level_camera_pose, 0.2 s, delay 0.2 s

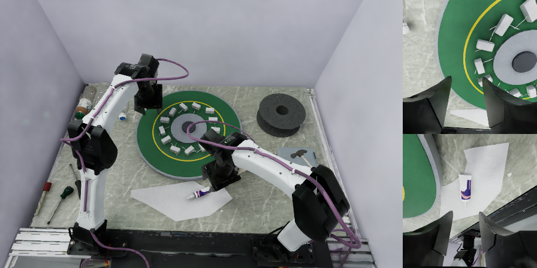R 27 774 295, -8 100 2, 46 6 -89, 45. L -201 725 581, -3 93 36, 100 1 5, 53. Camera 867, 0 84 54, 100 0 0
R507693324492600502546506411045 L450681395497593536600501505053

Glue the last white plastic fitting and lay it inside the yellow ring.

done
